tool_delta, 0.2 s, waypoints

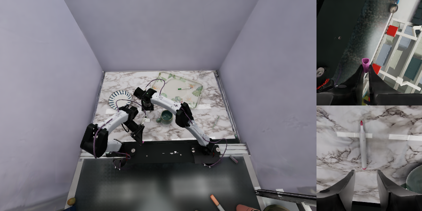R -83 891 457, -10 96 26, 99 8 8, 38. L -105 827 194, 69 50 -52, 40 -86 -30, 11. Camera 959, 0 87 49, 100 0 0

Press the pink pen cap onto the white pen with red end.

R501496518502502500499 L500500500500500500489
